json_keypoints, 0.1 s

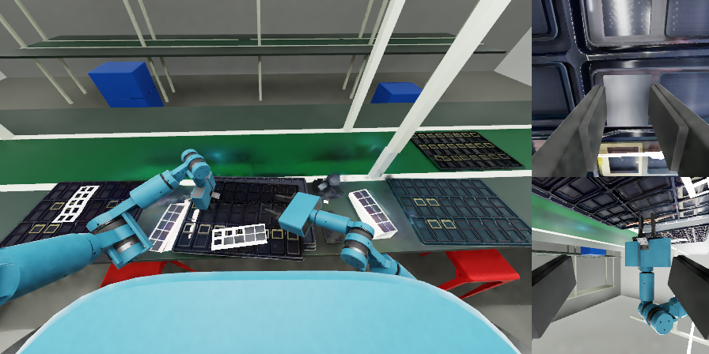R 430 -33 203, 53 76 -38, -82 57 0, 67. L 530 254 53, 0 -1 -100, -100 9 0, 30. Base. Head 0 48. Camera 63 2 770, 66 -1 -75, -1 -100 0
{"right": {"points": [366.5, -123.9, 248.1, 465.8, -57.7, 202.7, 394.2, -7.7, 203.1]}, "left": {"points": [529.3, 255.1, 173.0, 505.0, 256.5, 52.9, 554.6, 252.0, 53.1]}, "base": [0.0, 0.0, 0.000], "head": [0.000, 0.838]}

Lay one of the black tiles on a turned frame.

{"right": {"points": [366.4, -123.7, 247.9, 465.9, -57.6, 202.5, 393.9, -7.3, 203.0]}, "left": {"points": [528.3, 255.5, 169.5, 504.2, 256.7, 49.4, 553.1, 252.3, 49.6]}, "head": [0.000, 0.835]}
